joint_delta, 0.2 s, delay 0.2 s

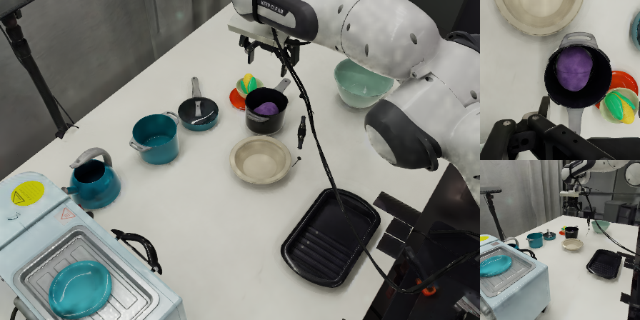R joints -5 48 -30 -62 26 105 51, 703 -290 198, 2 4 -100, 99 10 2, 88. Camera 234 477 947, 37 -51 -78, -81 -58 0

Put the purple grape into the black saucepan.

R503511497508483504521500
